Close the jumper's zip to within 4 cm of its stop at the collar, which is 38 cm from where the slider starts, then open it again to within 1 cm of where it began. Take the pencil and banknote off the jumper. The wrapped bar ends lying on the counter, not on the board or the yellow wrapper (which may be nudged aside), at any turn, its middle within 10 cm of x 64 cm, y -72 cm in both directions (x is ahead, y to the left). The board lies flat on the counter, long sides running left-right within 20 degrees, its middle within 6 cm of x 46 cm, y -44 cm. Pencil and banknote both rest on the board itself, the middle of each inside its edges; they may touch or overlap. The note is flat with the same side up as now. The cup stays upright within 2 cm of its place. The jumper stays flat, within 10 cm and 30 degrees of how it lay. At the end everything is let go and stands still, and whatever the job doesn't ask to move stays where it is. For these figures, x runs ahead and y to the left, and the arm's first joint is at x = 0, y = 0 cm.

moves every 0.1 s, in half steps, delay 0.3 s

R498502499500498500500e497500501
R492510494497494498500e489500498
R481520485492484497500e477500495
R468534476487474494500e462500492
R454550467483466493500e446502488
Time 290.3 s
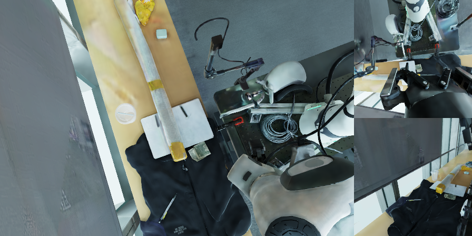C581 R559664247522594528523523405089e646563278

R444564461479458491500e432504484
R436576455476450489500e416508478
R431586449474444488500e406512471
R424594445474438488500e399518464
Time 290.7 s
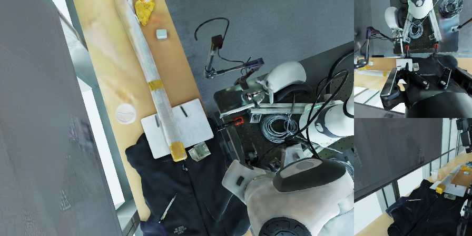C581 R554670243519595525538517409089e642563276

R418602443475434491500e393524455
R415610444477432492500e391530447
R414616448478430493500e392538443
R414622453480426494500e393546436
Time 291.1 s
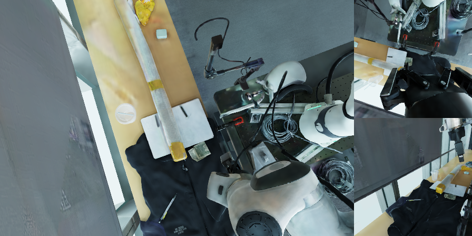C581 R546684237517596520564505423089e630565273

R414626460483424496500e399552431
R416626468487424498500e404558427
R418624475490426501500e413562425
R421620481493426503500e423566425
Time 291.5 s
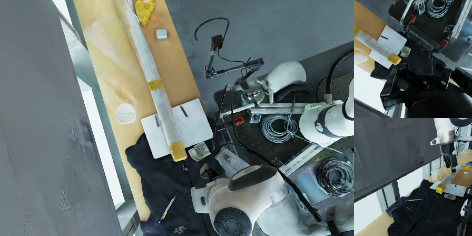C581 R536702231513598516587496451089e617570265

R422614487497428505500e432568426
R426604492501430506500e439568429
R431594495503436507500e449566432
R436582499503440507500e459562439
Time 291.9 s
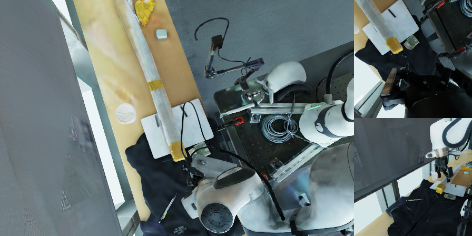C581 R527720229507598516599495487089e606578256

R441570499503448507500e466556446
R447556501504456505500e473550453
R454542501504464505500e479540462
R462526499502474504500e486530474
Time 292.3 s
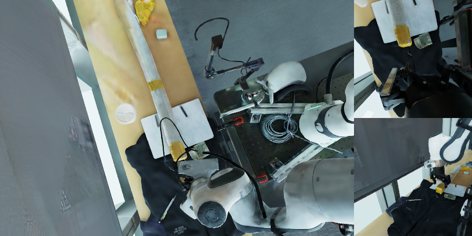C581 R521732229500598518599498514089e600585248

R471514497501484506500e492518483
R476504496499492504500
R479498496498494503500
R481496497
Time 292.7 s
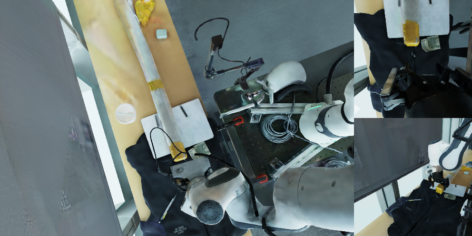C581 R517739230495598520595498531089e597590243

R482498498
R484498499
R491502499
R496502499
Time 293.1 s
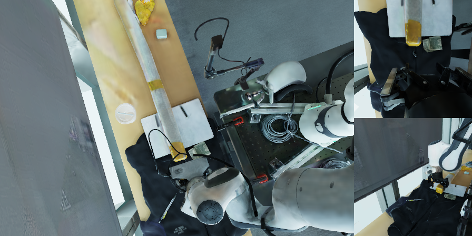C581 R516739229494598520594499533089e597591243

R498504499
hold
hold
hold
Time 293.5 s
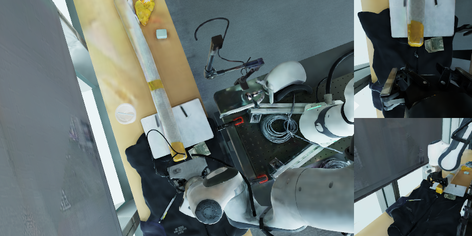C581 R514739229493598519594500534089e596591243

hold
hold
R495528504498502499460
R487556508498502499460
R481578514497500498460
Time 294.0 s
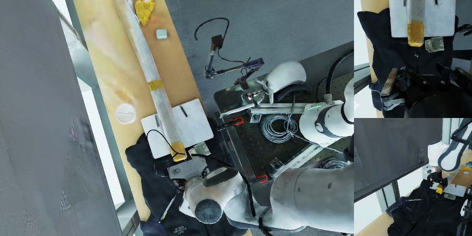C581 R514739229493598519594500534089e596592242

R483570511497500498465
R483568508497500498475
R483558503497500498484
R486550500494500498493
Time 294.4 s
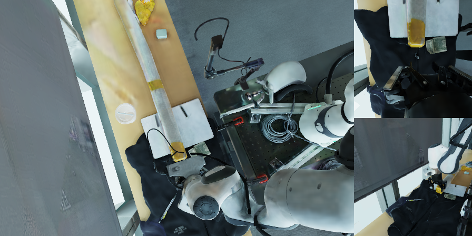C581 R513747231493598519594500533059e593596241

R488544497
R489538498
R492528497
R494524494
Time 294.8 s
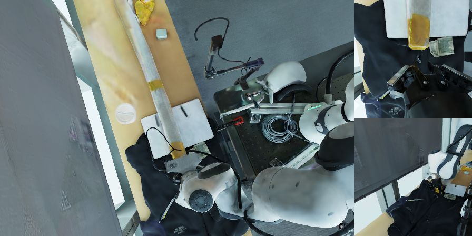C581 R511754233494598518594500533042e588602240

R497522493
R497522493
R499524494
R498524496
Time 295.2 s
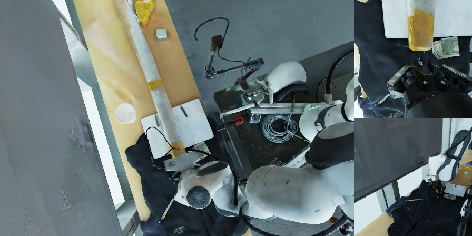C581 R510758234494598518594500533042e586605240

R498518496
R499512494
R500506493
R500502493
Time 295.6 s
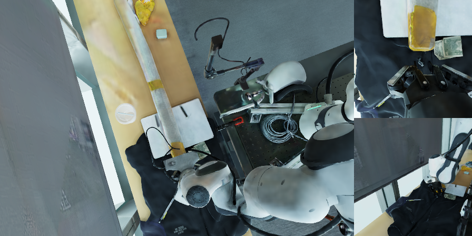C581 R510760234494598518594500533042e585607240

R501502496
hold
hold
hold
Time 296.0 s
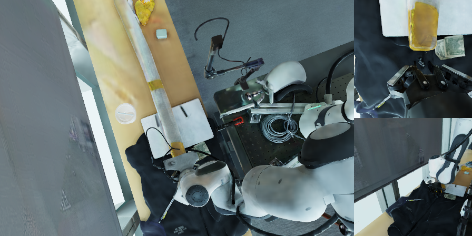C581 R510762233494598517594500533042e584608241

hold
hold
hold
hold
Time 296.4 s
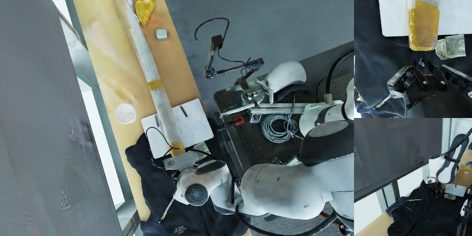C581 R510762233494599516594500533042e583608241

hold
R502498501500500500460
R502498501500500500460
R502498501500500500461
R502498501500500500470
R502498501500500500479
R502498501500500500480
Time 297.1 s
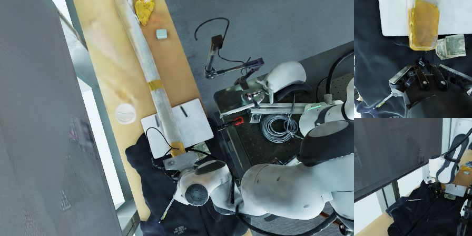C581 R510762233494599516594500533026e584608241

R502498501500500500480
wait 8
R510498473
R521496447
R530496419
R536496399
R536496399
R536496399
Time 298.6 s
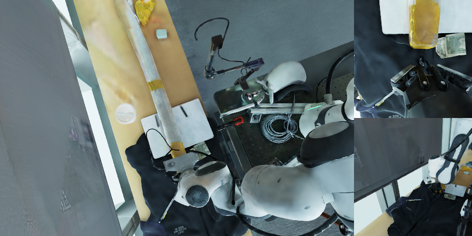C581 R511762231494599516594500534021e584608240

R535496401502506497490
R533498407502508497490
R532500404502508497490
R534502402504508498490
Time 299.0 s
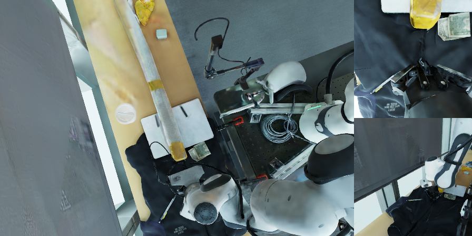C581 R516761216493599515593502536021e589608234

R532504404504508498490
R534506402504508498490
R533508400504508498490
R531508406504508498490
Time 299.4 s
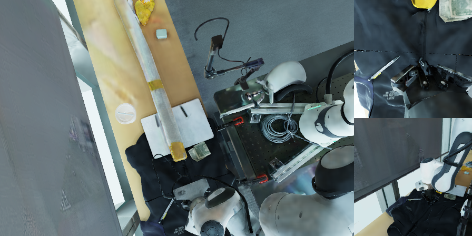C581 R521760203493599515593502536020e593608229

R532510401502508497490
R531510398502508497490
R532510401504508498490
R531510398504508498490
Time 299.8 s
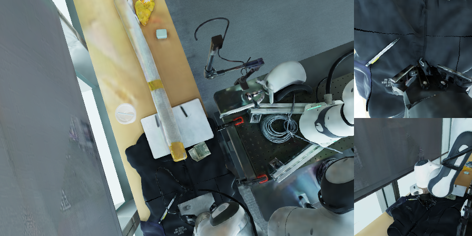C581 R525760192493599515593502537020e596610225

R534510395504508498490
R531510398504508498490
R532510397504508498490
R530510397504508498490
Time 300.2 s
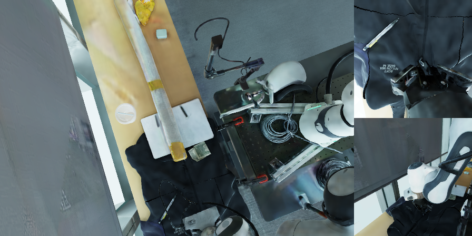C581 R530759178493599515593501537020e600613221

R529510402504508498490
R522510423503508499490
R518512433503508499490
R515512441501508498490
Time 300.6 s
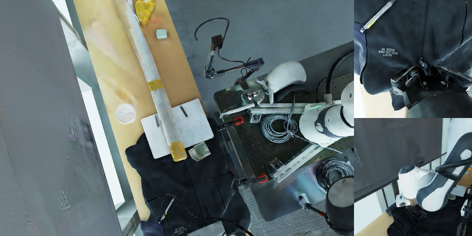C581 R535759165493599515593501537020e603616217

R513512444501508498490
R511512447503508499490
R510512452503508499490
R510512456503508499490
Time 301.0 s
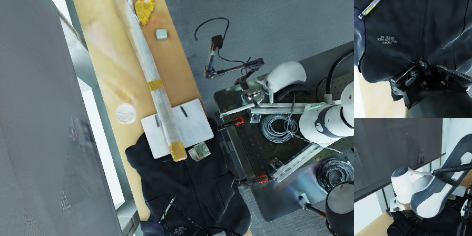C581 R537759158494599515593500537020e604619215

R509512461503508499490
R508510462503508499490
R508510462503508499490
R509510465503508499490
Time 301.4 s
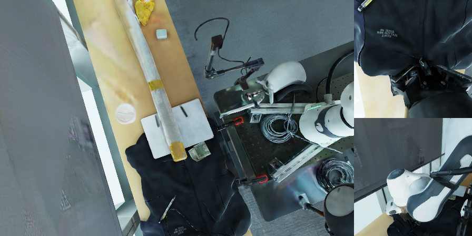C581 R538759154494599515593500536020e605621214

R507510471503508499490
R505510477503508499490
R503510481503508499490
R502510482503508499490
